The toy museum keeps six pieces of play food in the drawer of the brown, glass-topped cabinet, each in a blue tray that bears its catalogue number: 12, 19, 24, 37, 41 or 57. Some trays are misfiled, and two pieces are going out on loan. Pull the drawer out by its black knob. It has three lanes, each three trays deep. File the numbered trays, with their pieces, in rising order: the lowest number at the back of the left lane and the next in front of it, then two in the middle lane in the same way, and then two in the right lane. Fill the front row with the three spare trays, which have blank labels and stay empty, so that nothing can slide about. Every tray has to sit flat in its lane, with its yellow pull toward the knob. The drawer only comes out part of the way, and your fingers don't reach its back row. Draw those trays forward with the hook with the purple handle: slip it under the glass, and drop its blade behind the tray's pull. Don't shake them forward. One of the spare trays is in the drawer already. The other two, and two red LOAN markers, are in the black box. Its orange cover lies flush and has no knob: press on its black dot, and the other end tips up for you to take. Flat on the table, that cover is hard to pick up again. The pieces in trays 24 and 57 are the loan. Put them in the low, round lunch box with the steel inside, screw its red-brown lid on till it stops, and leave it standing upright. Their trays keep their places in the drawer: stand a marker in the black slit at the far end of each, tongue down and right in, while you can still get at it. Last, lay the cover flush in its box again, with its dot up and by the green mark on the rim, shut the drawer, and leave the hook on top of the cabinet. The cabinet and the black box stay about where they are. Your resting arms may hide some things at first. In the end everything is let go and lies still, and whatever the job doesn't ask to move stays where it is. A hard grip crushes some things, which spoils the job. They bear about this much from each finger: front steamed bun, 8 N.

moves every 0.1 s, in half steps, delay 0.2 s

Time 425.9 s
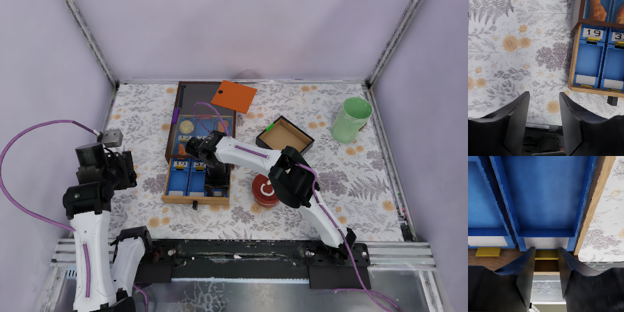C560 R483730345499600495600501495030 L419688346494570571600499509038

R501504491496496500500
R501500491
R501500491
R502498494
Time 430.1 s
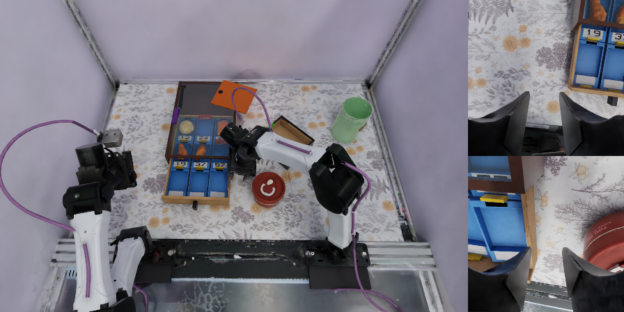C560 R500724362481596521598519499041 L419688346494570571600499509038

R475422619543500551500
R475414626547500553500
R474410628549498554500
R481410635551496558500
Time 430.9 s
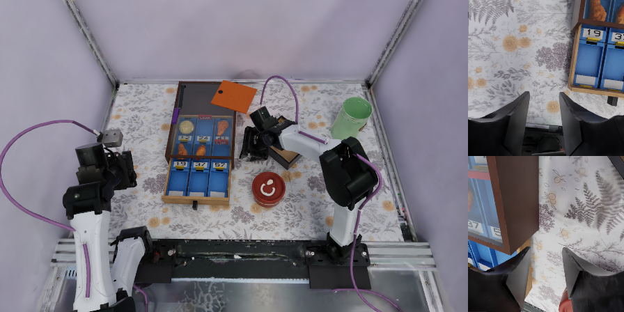C560 R508725382460585533590543501041 L419688346494570571600499509038

R498416634549498550500
R501424621544502542500
R499428622544500542500
R495430620545496545500
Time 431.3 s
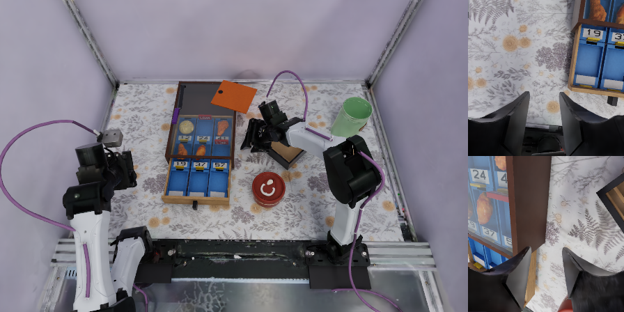C560 R510722391449577538585553504041 L419688346494570571600499509038

R499426629547494549500
R499426615544496542500
R506414622547498542500
R503402627551496544500
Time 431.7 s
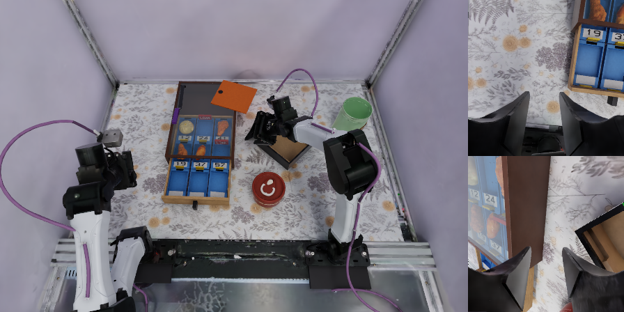C560 R514724401441569542577563505041 L419688346494570571600499509038

R500404620550500536500
R513406629549502538500
R513410610546506529500
R518410618544506532500
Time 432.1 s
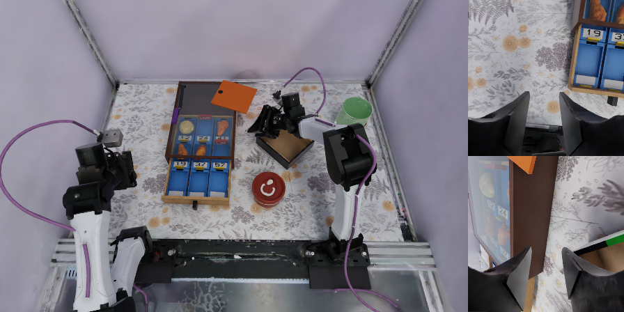C560 R515723409431558543567573510040 L419688346494570571600499509038

R514406613544504532500
R513404610542502534500
R510400601542500534500
R509396591542500531500
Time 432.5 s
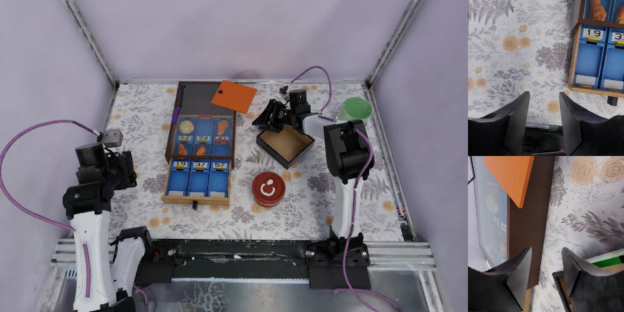C560 R519724418428551548562578511040 L419688346494570571600499509038

R503398578541500526500
R500398571540500523500
R501400567540500523500
R502402568540500523500
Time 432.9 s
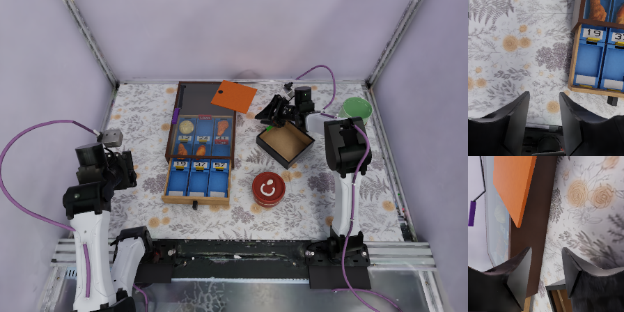C560 R521724425425544549556582512040 L419688346494570571600499509038

R507404568538500522500
R508404569539500520500
R508402566539500520500
R505402560539500517500
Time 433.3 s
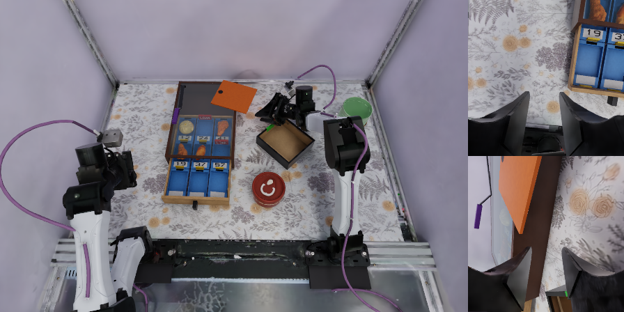C560 R522724428423540550552584514040 L419688346494570571600499509038

R503404552537500516500
R501406548536502513500
R502406546536502513500
R502408546537502512500
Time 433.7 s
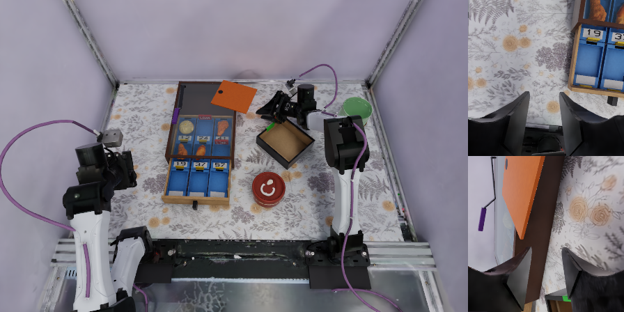C560 R522723430422537550550585514040 L419688346494570571600499509038

R502408546537502512500
R501414543536502511500
R502426534531500508500
R499446523525500506500
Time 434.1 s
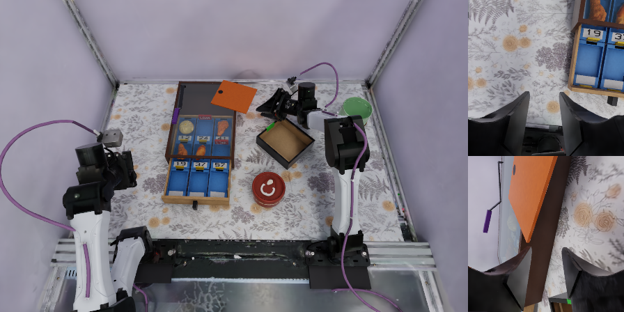C560 R522720432421533552548586517040 L419688346494570571600499509038

R499462513519500503500
R496472510515500502500
R497478505512500500500
R499486502507500500500
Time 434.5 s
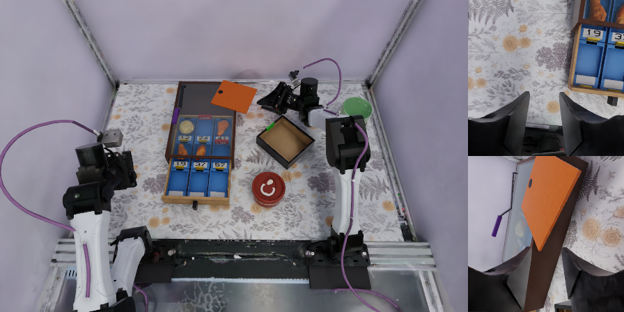C560 R523714435421527555546586524040 L419688346494570571600499509038

R500490500
R501494498
R501494498
R501496498
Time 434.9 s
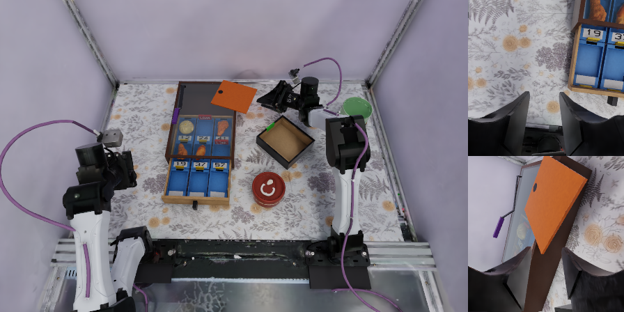C560 R523712436421524556545585527040 L419688346494570571600499509038

R501496498
R501496498
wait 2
R501506498
R501508498
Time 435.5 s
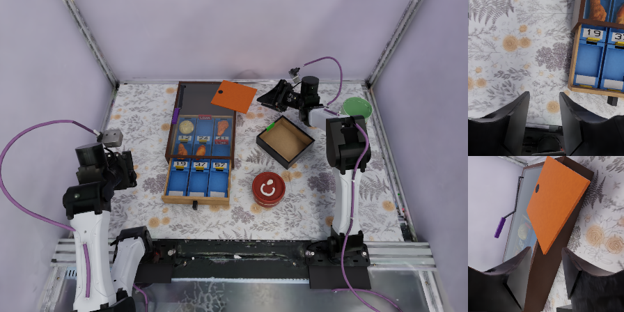C560 R523711436421524556545585528040 L419688346494570571600499509038

R501508498
R499508497
R497514501490502505500
R495520504480504509500
R493528507472508515500
R491538511462510519500
R489546517457514523500
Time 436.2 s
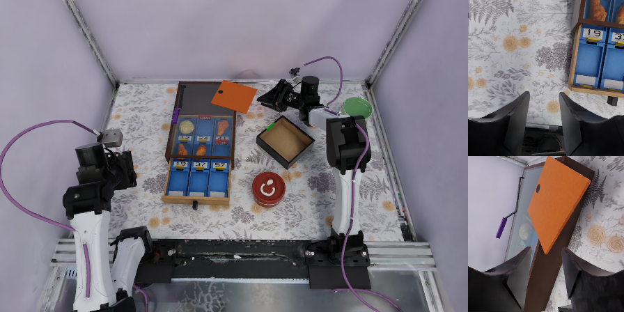C560 R523711436421524556544586526040 L419688346494570571600499509038

R489554521455514523500
R491556518461512518500
R491552518464512515500
R489546517467510515500
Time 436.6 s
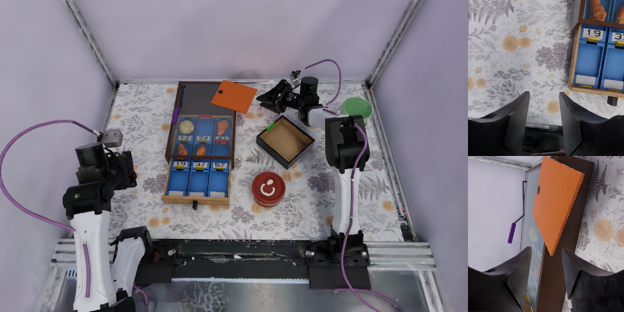C560 R522712437421525556536593510040 L419688346494570571600499509038

R488546519469512516500
R489546517474510512500
R489552514471510512500
R486548515471508512500
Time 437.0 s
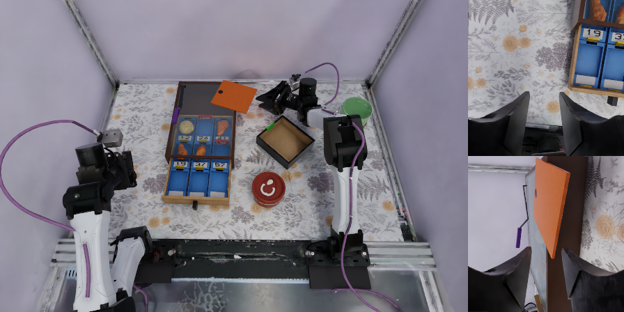C560 R521714438421526555530595498040 L419688346494570571600499509038

R485546516474508512500
R487542513479506508500
R487540509485504505500
R489538507489504503500
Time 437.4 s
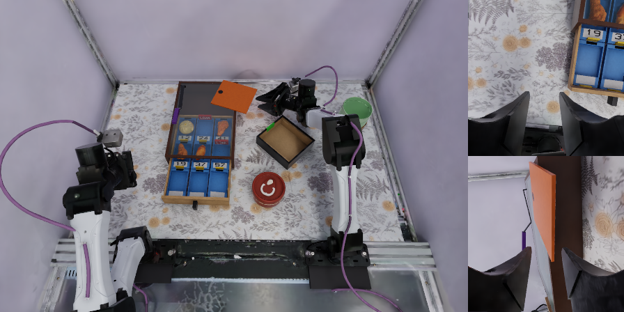C560 R521716439421527555525596488040 L419688346494570571600499509038

R487536509490504501500
R489538507490502501500
R490534505493502500500
R493524503
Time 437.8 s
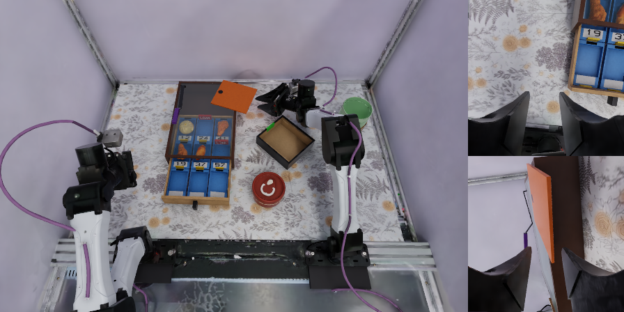C560 R521718440422528555523596485040 L419688346494570571600499509038

R499508502
R501496503
R501492503
R501492503
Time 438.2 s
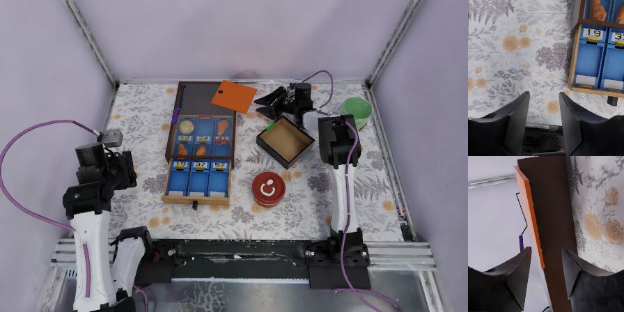C560 R520722440422530555523595481040 L419688346494570571600499509038

R501492503
R500494500
R500496500
hold
hold
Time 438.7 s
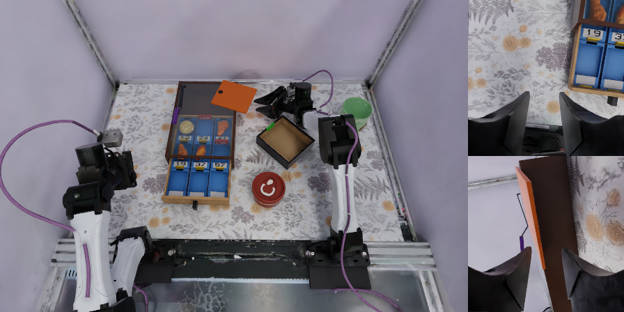C560 R520722440422530555523595481040 L419688346494570571600499509038

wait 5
R491492506502500504500
R480490513506500506500
R471490520506500509500
R467496522508500510500
R469510519504500509500
R480516513500502507500
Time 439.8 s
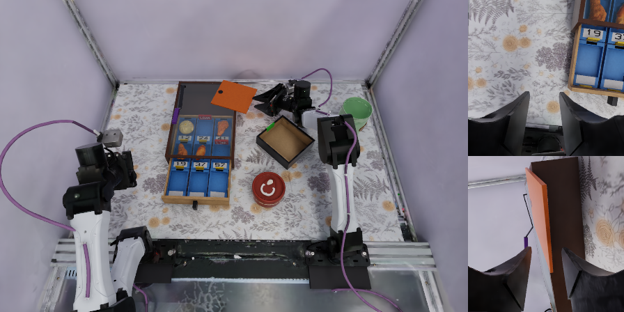C560 R517719442421525556520597485040 L419688346494570571600499509038

R487516513500502507500
R489510514503502507500
R485508516503502507500
R482510514503502507500
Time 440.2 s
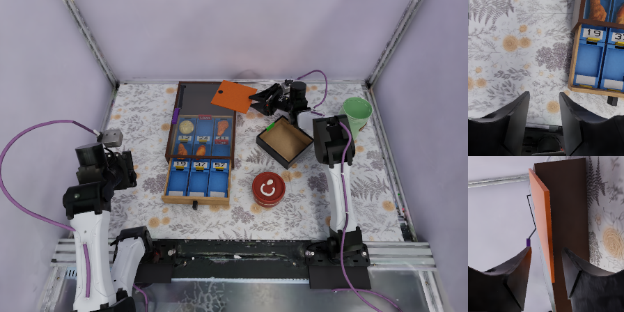C560 R514720444420521556517598487040 L419688346494570571600499509038

R484512511
R489512507
R494512506
R497512505
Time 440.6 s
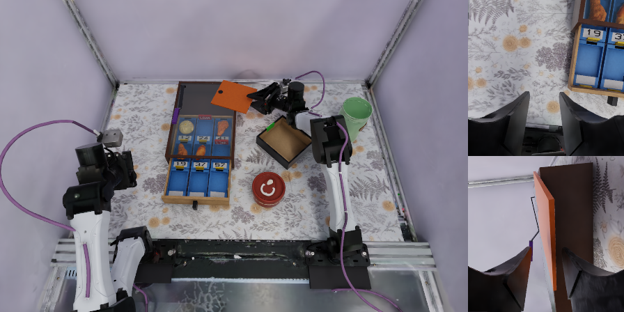C560 R512719445420518557514598489040 L419688346494570571600499509038

R498512503
R498512503
R499510502
R497506501
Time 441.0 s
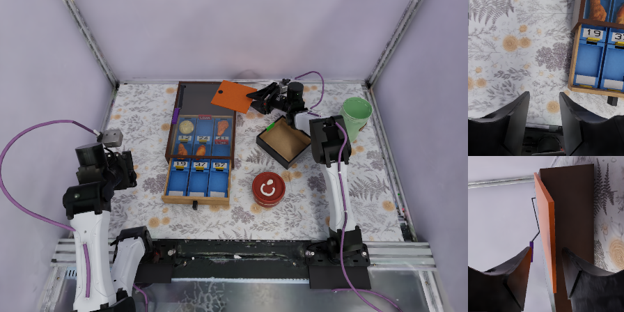C560 R512720446420517557514598489040 L419688346494570571600499509038

hold
hold
hold
hold
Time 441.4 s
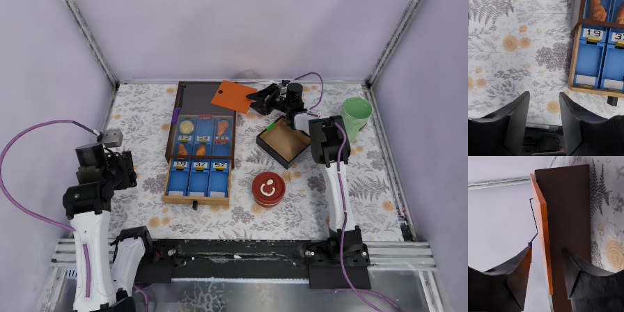C560 R511721446420518557514598488040 L419688346494570571600499509038

R502498501500498500460
R503500499500500500460
R503500499500500500474
R502508497499500497494
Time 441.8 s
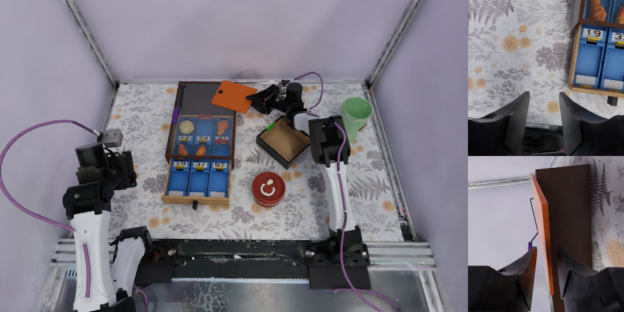C560 R511720446420517557513599489017 L419688346494570571600499509038

R502512497497500498494
R502514497497500498495
R502514497
R502514497
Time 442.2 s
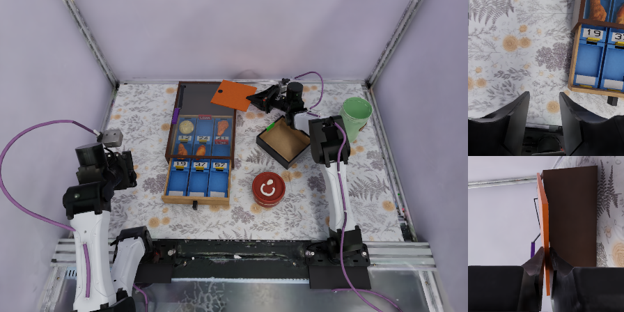C560 R511719446420515557512599490007 L419688346494570571600499509038

R502514497
R502514497
R502514497
R502514497
R502512497
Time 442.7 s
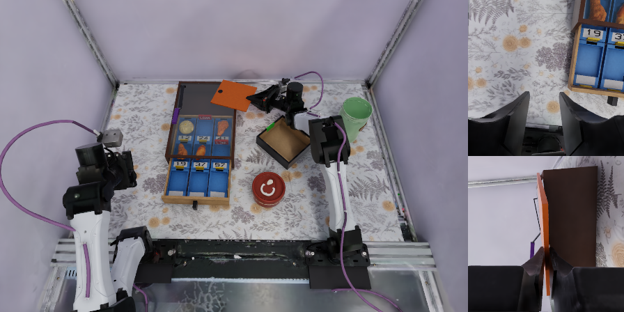C560 R511719446420515557513599491007 L419688346494570571600499509038

R502512497
R502512497
R502512497
R502512497
R502512497
R502512497
R502512497
R502510497
R501508498
R501508498
R501508498
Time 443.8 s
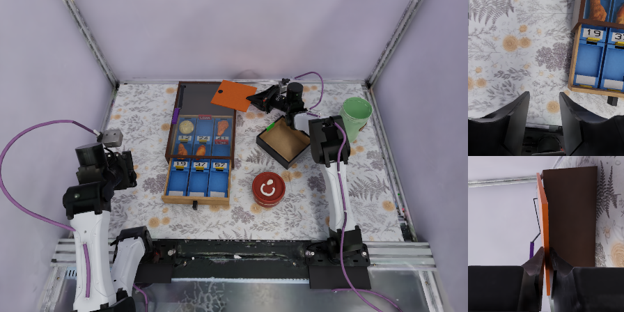C560 R511719446420515557513599492007 L419688346494570571600499509038

R501508498
R501508498
R501506498
R501506498
R501506498
R501506498
R501506498
R501488498
R501468498
R506432494
R512398489498502496495
R531400470504506493495
R546406453513510491495
R557418444521512489495
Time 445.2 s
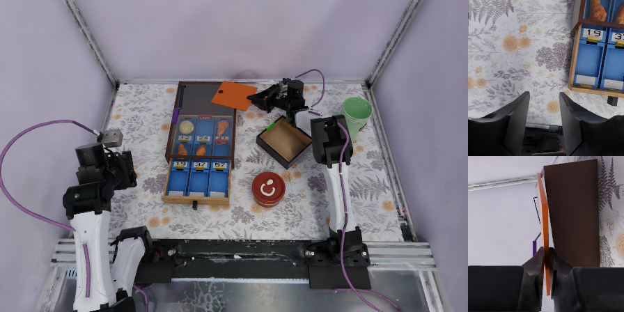C560 R512716444420521557515598484007 L419688346494570571600499509038

R545428469523512493495
R547434478527514491496
R553436476530516490496
R566434463532518490496
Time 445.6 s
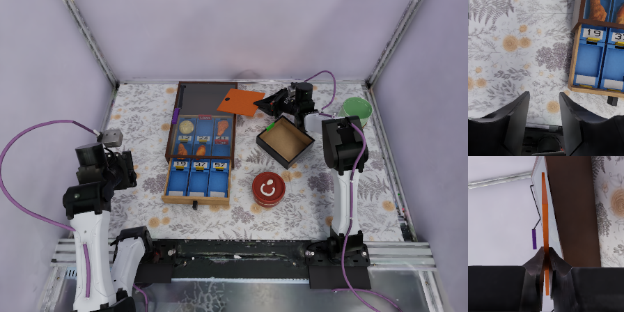C560 R518712433423527558519596480006 L419688346494570571600499509038

R555430480531516491496
R557434484534518491496
R557432481535518489496
R566430466539520487496
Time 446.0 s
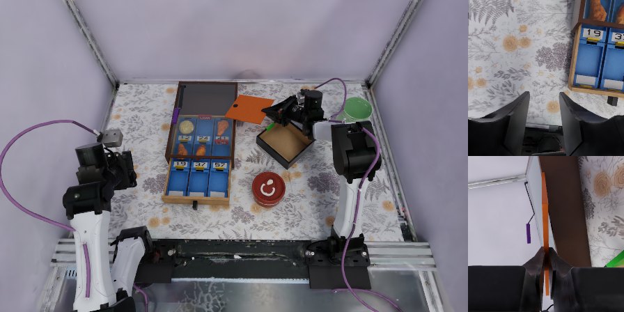C560 R526712424428530562523595480006 L419688346494570571600499509038

R554426482538516488496
R553426486542516486496
R555424485546516484496
R568424472547518482496
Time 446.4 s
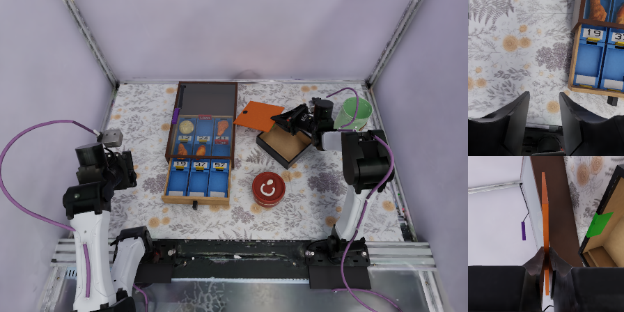C560 R534712415434533567526594479006 L419688346494570571600499509038

R553422486546514484496
R550390499555512487496
R549370500562510487496
R555368485564512488496
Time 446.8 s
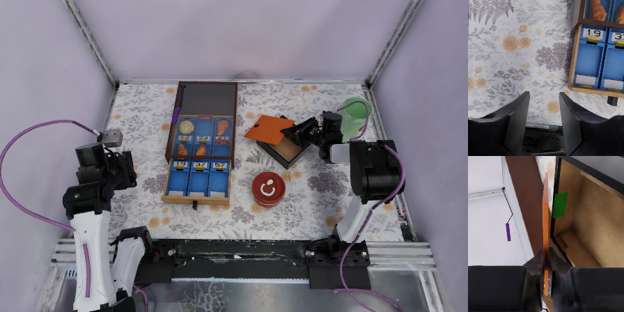C560 R544718405442542570532591473005 L419688346494570571600499509038

R544376497561510489496
R545396504556510490496
R539414510550508489496
R540422508547508489496
